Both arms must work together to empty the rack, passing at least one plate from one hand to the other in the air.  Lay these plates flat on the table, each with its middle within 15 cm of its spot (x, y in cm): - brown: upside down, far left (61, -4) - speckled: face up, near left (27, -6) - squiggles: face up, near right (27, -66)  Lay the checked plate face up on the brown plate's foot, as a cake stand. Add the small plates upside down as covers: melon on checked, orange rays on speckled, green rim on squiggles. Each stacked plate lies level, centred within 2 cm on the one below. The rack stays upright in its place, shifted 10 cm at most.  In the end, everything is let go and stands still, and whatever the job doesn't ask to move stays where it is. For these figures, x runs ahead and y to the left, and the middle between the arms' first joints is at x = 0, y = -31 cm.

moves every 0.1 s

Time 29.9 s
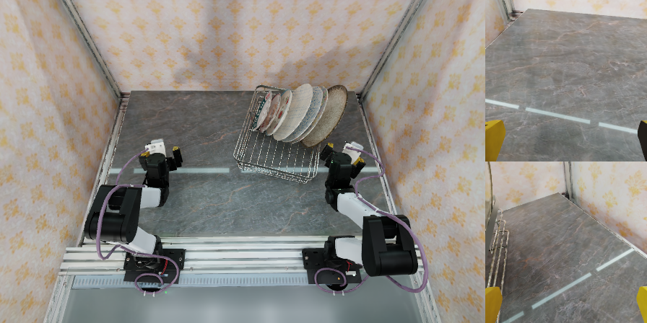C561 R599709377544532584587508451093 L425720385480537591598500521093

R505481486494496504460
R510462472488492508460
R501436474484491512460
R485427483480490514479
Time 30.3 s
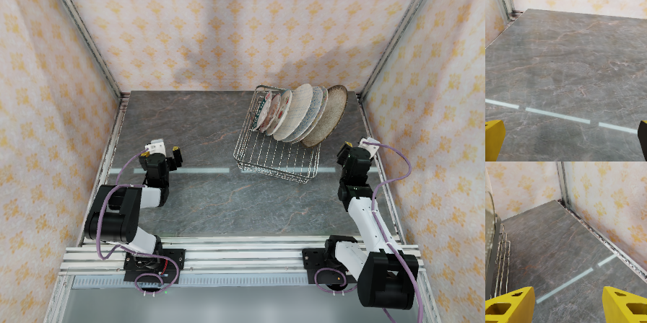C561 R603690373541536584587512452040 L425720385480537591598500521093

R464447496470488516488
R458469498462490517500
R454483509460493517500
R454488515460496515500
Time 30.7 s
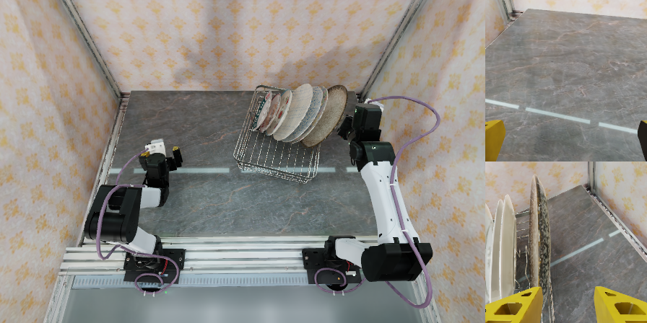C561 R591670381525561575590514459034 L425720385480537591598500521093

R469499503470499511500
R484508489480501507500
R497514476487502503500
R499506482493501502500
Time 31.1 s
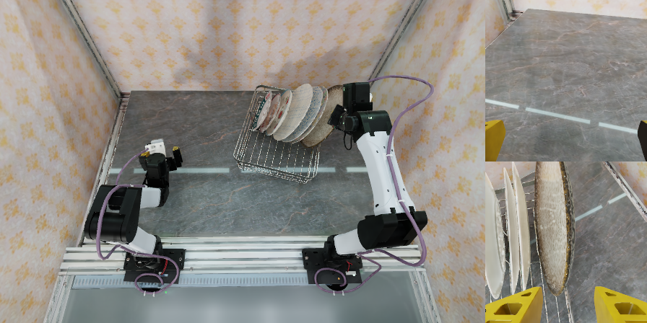C561 R585671383520576562590511457034 L425720385480537591598500521093

R500499490497501501500
R500497493
R499495495
R499493498
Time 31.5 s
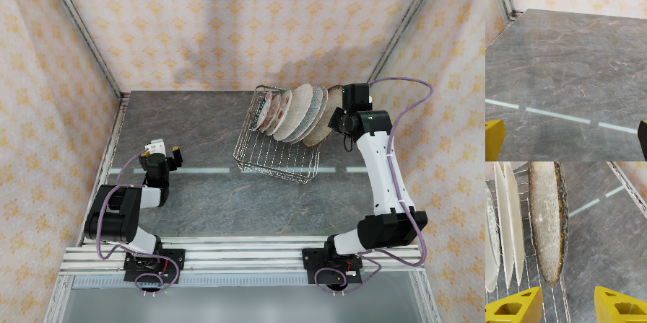C561 R585672381520578559589510456034 L425720385480537591598500521093

R499493499
R499494500
R499495500
R499496500
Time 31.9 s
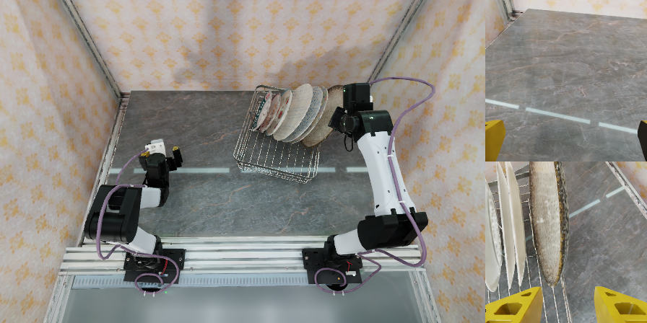C561 R585671381520578559589511456034 L425720385480537591598500521093

R499497500
hold
hold
hold
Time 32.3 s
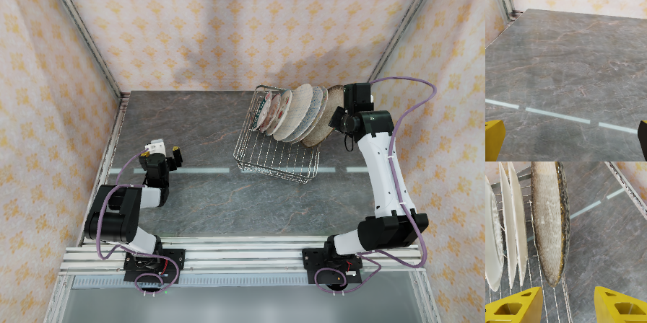C561 R584671380520577560589511456034 L425720385480537591598500521093

hold
R504505515
R509510529
R512522538
R513535544500500500500
R513539540
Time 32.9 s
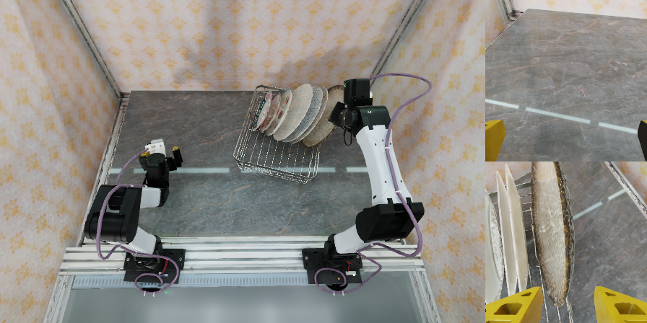C561 R586674388519577561589513455034 L425720385480537591598500521093

R511541536
R508537533
R506534531500499497500
R502528526499499496492
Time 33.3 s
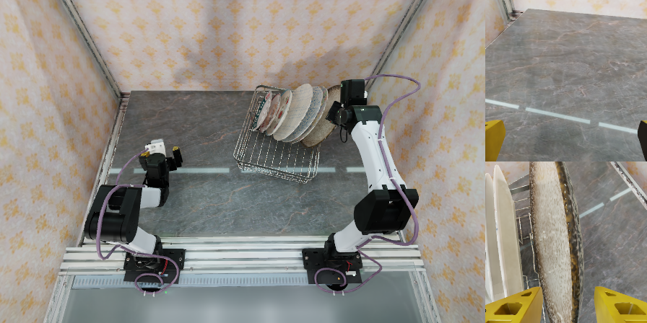C561 R588681396519577561589513456032 L425720385480537591598500521093

R500523521498499494492
R498518516497499493489
R494513514497499493492
R495511513498499495476
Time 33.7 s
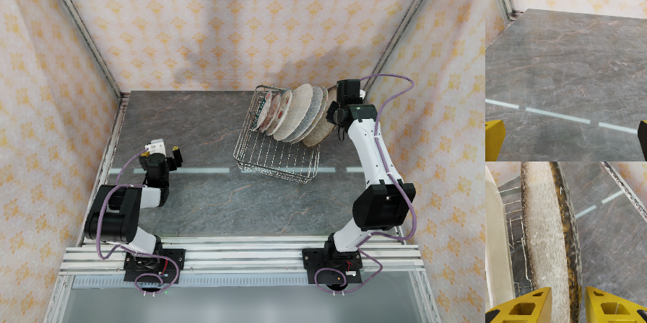C561 R589683397525576559588507453014 L425720385480537591598500521093

R495511513499498497479
R493512514499497499492
R490509515500496502493
R489504515501496503493
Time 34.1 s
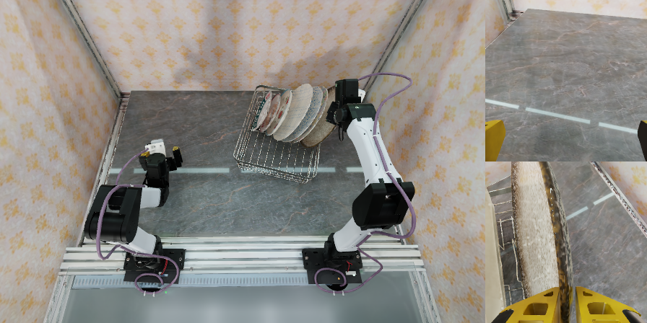C561 R590683396529576557588502452008 L425720385480537591598500521093

R489500515501495503493
R490492514501495503493
R491485514502496503493
R494475512503496503493
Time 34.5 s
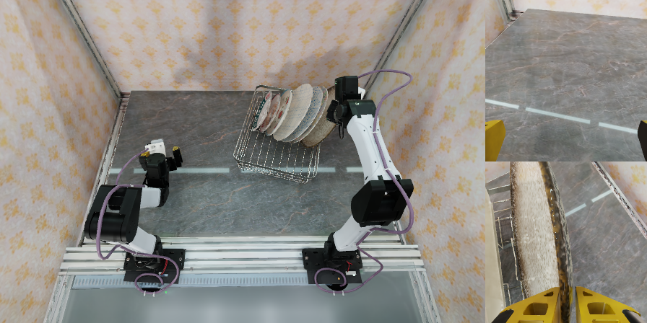C561 R590683397529578555588500452008 L425720385480537591598500521093

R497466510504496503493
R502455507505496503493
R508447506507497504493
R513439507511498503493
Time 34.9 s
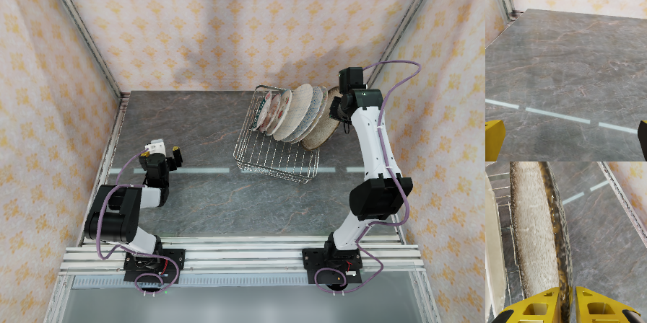C561 R591676394527583549590497456006 L425720385480537591598500521093

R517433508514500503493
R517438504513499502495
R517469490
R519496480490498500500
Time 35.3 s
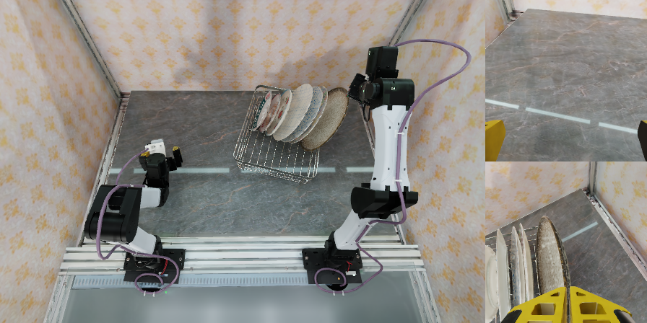C561 R596649394525570567589510456000 L425720385480537591598500521093

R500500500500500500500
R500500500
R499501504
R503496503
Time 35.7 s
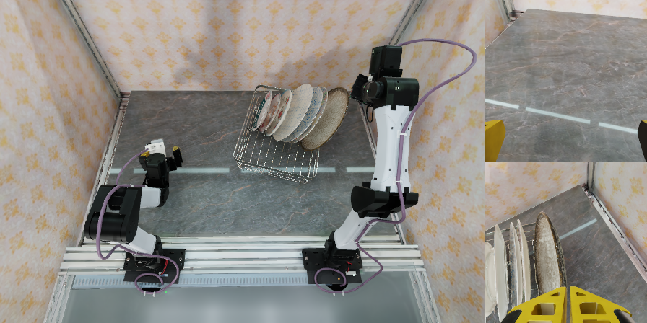C561 R596649392524571566589510456000 L425720385480537591598500521093

R504496503
R504497503
R504497503
R494518494500500501534
R484538485499499503534
R477556477497499504522
R472555480500499505500
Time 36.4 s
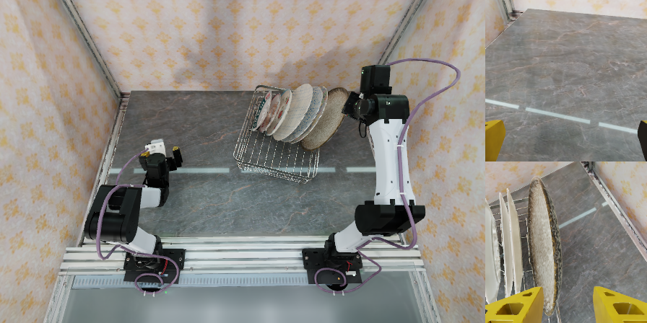C561 R591662384522576561590509457033 L425720385480537591598500521093

R480533494503500504500
R491516505505501502500
R499502511505502501500
R500503508503501500500
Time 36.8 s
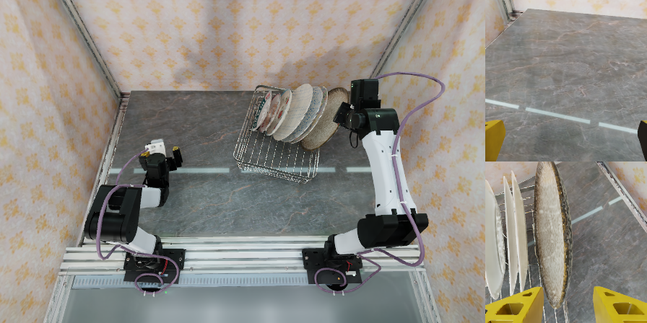C561 R587667383519575563590512458033 L425720385480537591598500521093

R501505504
R501506503
R501506502
R501504501
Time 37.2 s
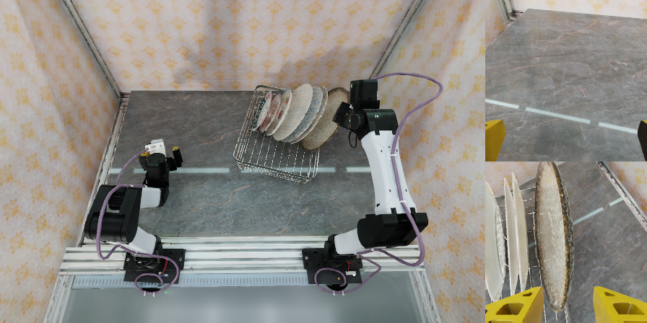C561 R587668384519575564590513458033 L425720385480537591598500521093

R501502500
hold
hold
hold
R501510503
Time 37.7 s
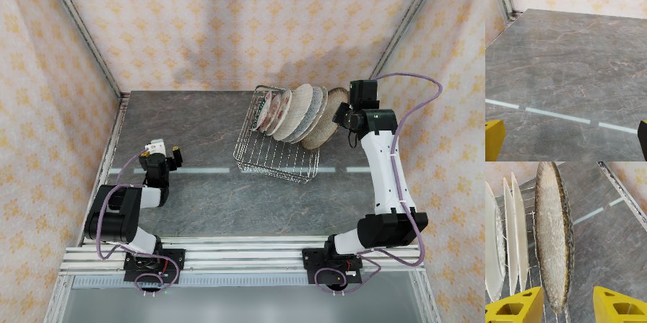C561 R587669384519575564590513458033 L425720385480537591598500521093

R501519506498501500500
R503525513
R505524520
R508526526
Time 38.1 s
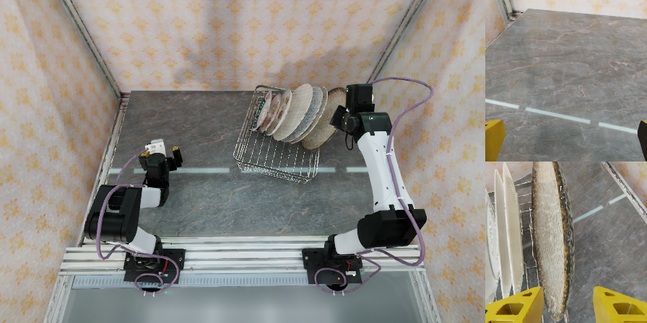C561 R587675386519575563590513458033 L425720385480537591598500521093

R508531530
R508532530499500499500
R505528529
R500520525499498497493
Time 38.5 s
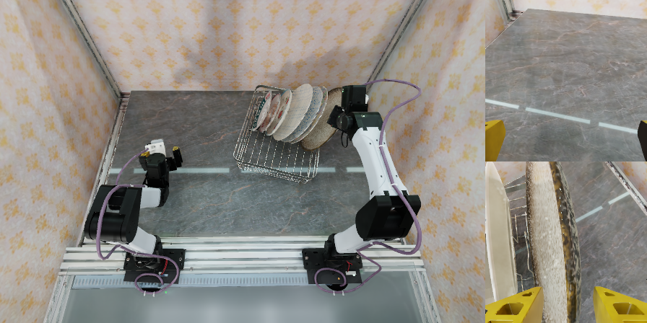C561 R589682393520575563589512456031 L425720385480537591598500521093

R497513521498498495493
R495508515497499494489
R494503511497499493493
R494499509499498495476
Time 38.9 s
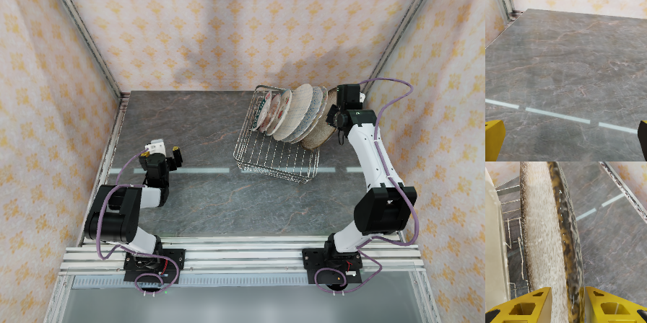C561 R589685396526575561589507454015 L425720385480537591598500521093

R494499507499497498479
R495500505498497499490
R496500504497497499490
R496500504497497499490
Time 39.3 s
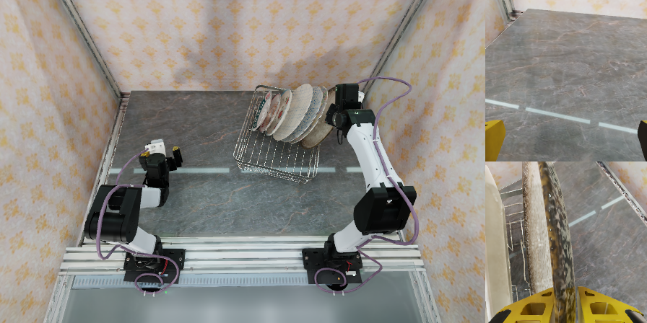C561 R589684397526574562589508454010 L425720385480537591598500521093

R496500504497497499491
R496501503497497499491
R496501503497497498491
R497501502497497498491
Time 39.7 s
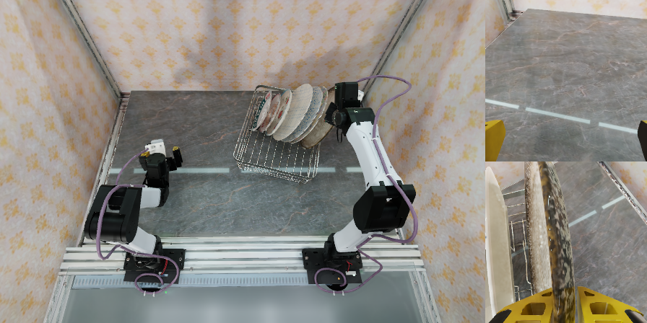C561 R588684398525574562589508455010 L425720385480537591598500521093

R498502500498497498491
R500503499498498499491
R500503498498498499491
R500503498498498499491
R500503498498498499491
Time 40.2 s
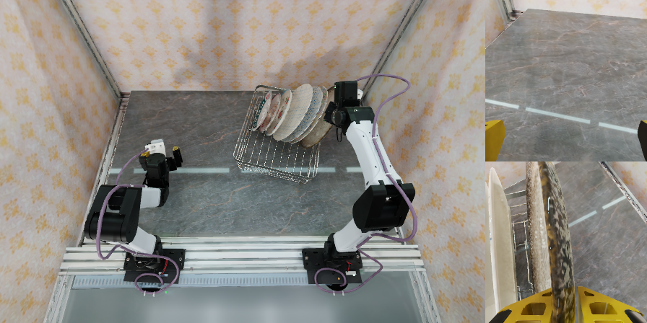C561 R588684398525574562589507456010 L425720385480537591598500521093

R500503498
R500503498
R501503497
R501503497
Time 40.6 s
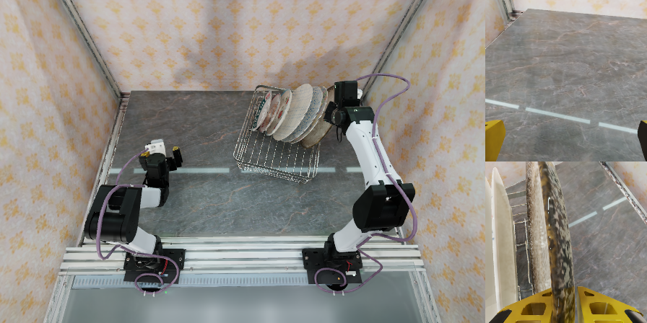C561 R587683398525574563590507457010 L425720385480537591598500521093

R501503497
R501499497
R502494496
R502486497
R503479496
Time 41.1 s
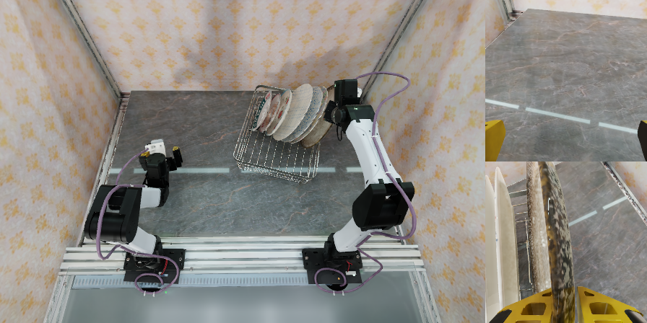C561 R587683399524575562591505458010 L425720385480537591598500521093

R507469494
R511462492
R515454495504503501491
R522445497507505502491
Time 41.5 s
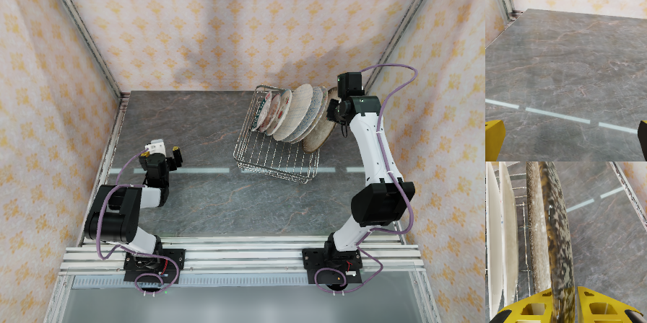C561 R587679394521582554593500463010 L425720385480537591598500521093

R527436498511507501491
R532426499515509500491
R534424497518510499491
R534425495519510499491
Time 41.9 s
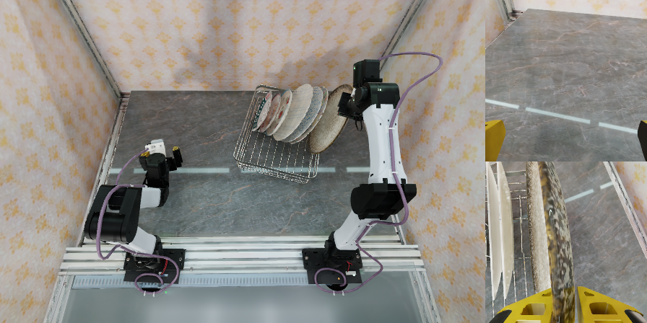C561 R592668390519585550594500465010 L425720385480537591598500521093

R531432489518510499491
R528438485518509499491
R525447476517509499491
R523452468517508499491
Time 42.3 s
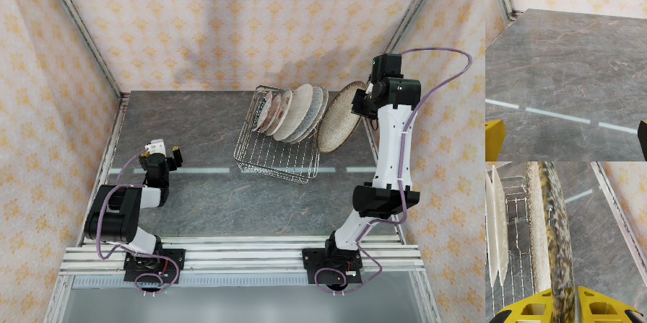C561 R597660384518585550593501464010 L425720385480537591598500521093

R519454473518508498491
R516456479518509497491
R512460491518508496491
R510464504519508498491
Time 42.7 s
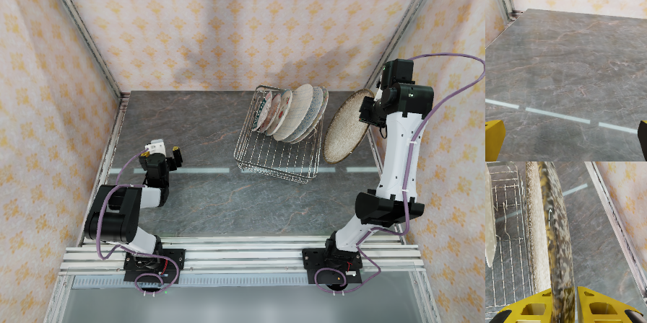C561 R600658374520587546593498464010 L425720385480537591598500521093

R509462511522508499491
R508459514524509499491
R508459515524508499491
R507461516524508499491
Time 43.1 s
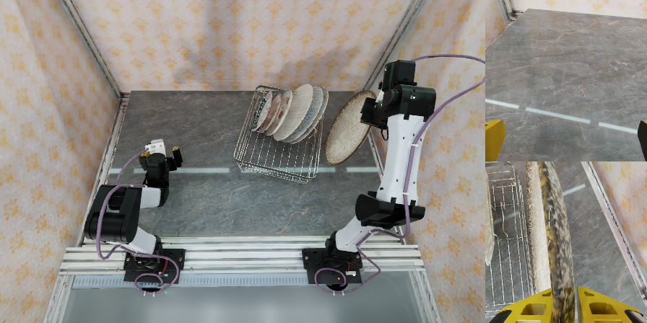C561 R600656372522585547592498461009 L425720385480537591598500521093

R507466519522506500491
R506474524518504499491
R505483526514502499491
R503488526511500499491
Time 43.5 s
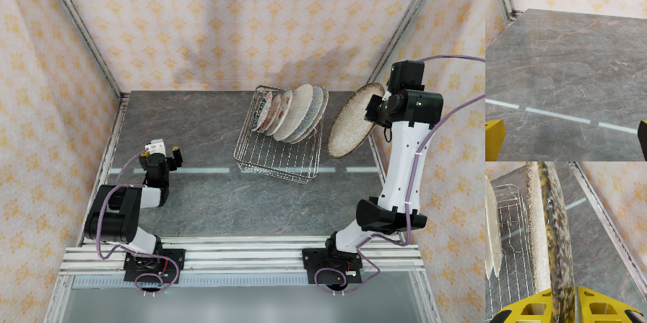C561 R601651372524580555590502457009 L425720385480537591598500521093

R502490523509500499491
R502492520508499499491
R501494517506499499491
R501496514504499499491
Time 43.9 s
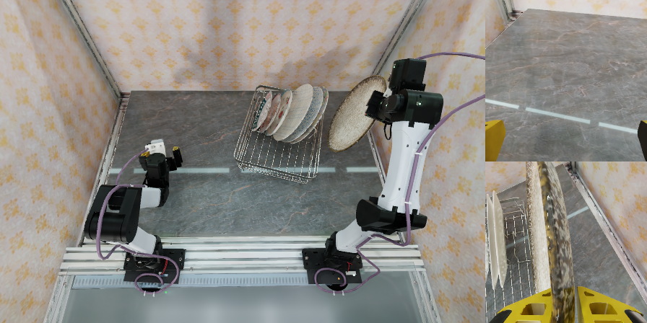C561 R602649375525577559590504457009 L425720385480537591598500521093

R500499511
R500501507
R499500503
R499498500
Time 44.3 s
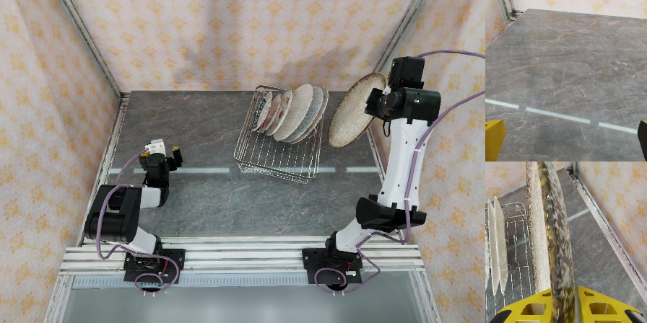C561 R602649378525576560590505457009 L425720385480537591598500521093

R499498499
R500498498
R500498498
R500498498
R499498499
R499498499
R499498499
R500498499
R505489480500494493491 L511479493505512507464
R511479461500489485491 L521458485510525515464
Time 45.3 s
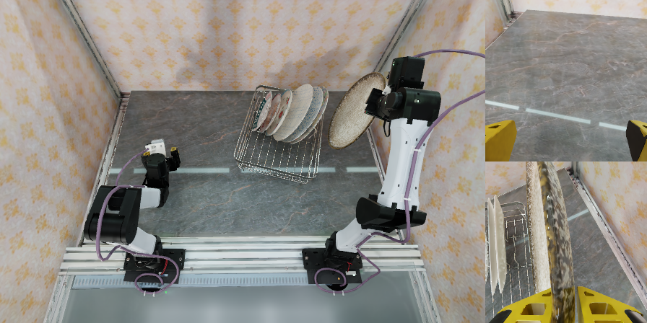C561 R603649377525576560591502459009 L426718384483535592598502518068

R509473444500483479491 L532438479515536521481
R506469431500480476491 L536431478517541525500
R495474431499477476491 L541439476515544528500
R487483438497475477491 L545450473511545530500
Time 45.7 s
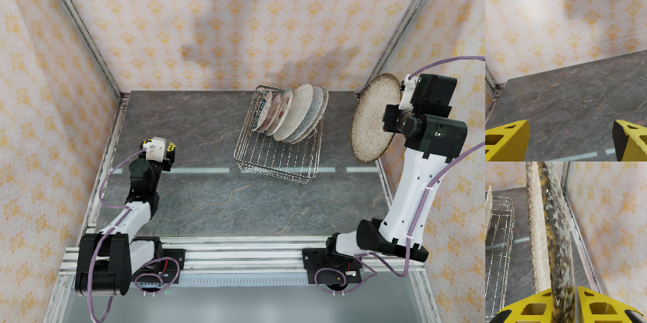C561 R606636358533565569594480474009 L434694378510513599596523487058

R476497449495473479491 L548452472510547530500
R469505457493472481491 L549444473512548530500
R461509465495471482491 L549439471514549529500
R454509471498471483491 L549441467514549529500
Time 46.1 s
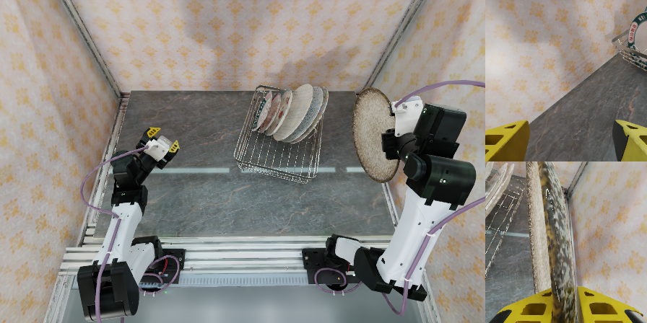C561 R597634343527559576592461499009 L445674372547507588574552457058

R448510479501471485491 L549444464514549528500
R449510485504474485491 L547446461514549527500
R452512495507480486491 L544451461512548527500
R456513504510487487491 L541455460511547526500
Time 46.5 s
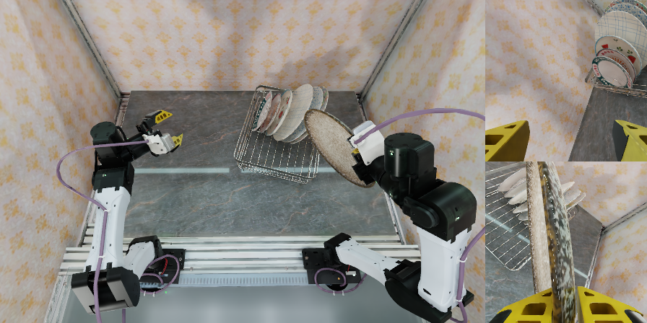C561 R572637335495554584577449538009 L457650365577511563531580448058

R458512515514493489491 L530478467505535518500
R459509523518497490491 L520501471498523509500
R458505529523498493491 L513516475493514502500
R454501531525494495491 L508511481494509500500
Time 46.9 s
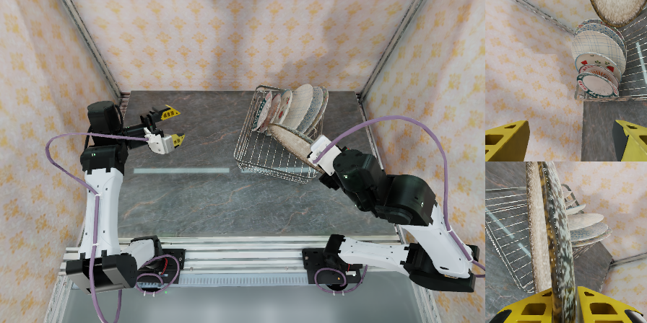C561 R554645338482548586562438548009 L461647361586520548510584447058

R448498532527490497491 L507504486496507499500
R443495532527486498491 L506502489496506498500
R436494530527482499491 L506500490496505498500
R431493528526479500491 L505499492497504498500
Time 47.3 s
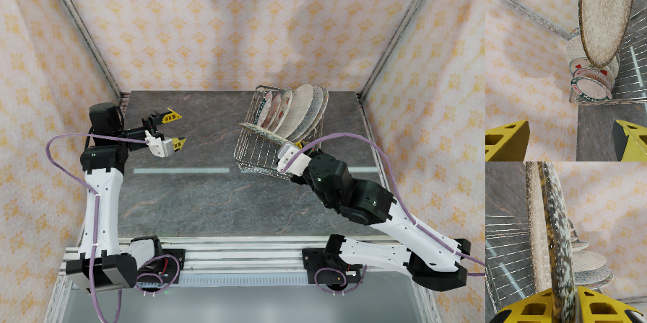C561 R536652346469534589549426546009 L462649359587520544508583445058

R428492524526476502491 L503498495498503499500
R426492522525475503491 L502498498
R447487515520482505491
R468479507515488507491
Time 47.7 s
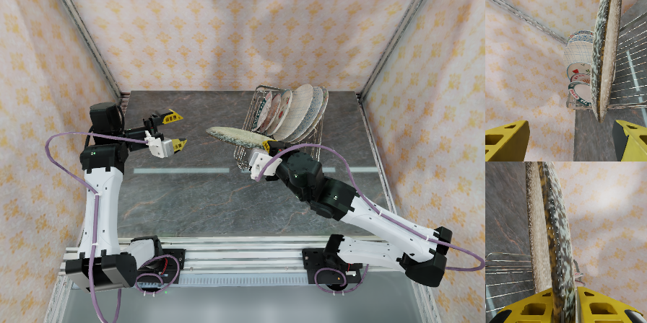C561 R517658351450525583534418546009 L463648357589520542508582444058

R488472503512495509491
R497470503511499510491
R500474504509500509491
R501478503508500508491
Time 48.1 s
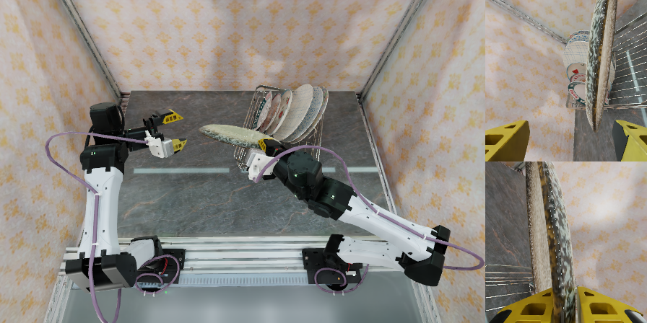C561 R515655352447520582535417543009 L463648357589520542508582444058

R501481503507500507491
R500484501506500507491
R499485499505500506491
R500483499504500507491
